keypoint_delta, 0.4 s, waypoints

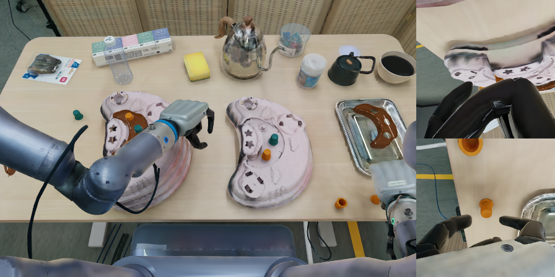R 410 642 234, 26 97 0, 1 -1 100, 36, tips 2 96 117, -10 125 142, -19 80 94, -33 81 77, -49 81 65. L -8 567 345, 61 77 -17, 33 -5 94, 30, tips 14 94 114, 36 120 138, 34 77 90, 45 78 69, 61 79 61. Camera 700, -1 86 52, 100 1 0

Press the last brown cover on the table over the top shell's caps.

R500503500499500491499500505t500500499i500499500 L372472495445531547464532531t500500499i500499500r500500500
